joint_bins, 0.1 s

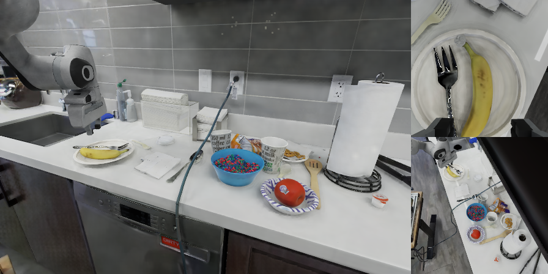R joints 42 20 2 -114 -2 133 138, 436 417 123, 0 -2 -100, -75 -67 1, 51. Camera 137 -371 400, 72 58 -38, 64 -77 1

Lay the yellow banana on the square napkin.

128 131 128 126 129 134 129 165
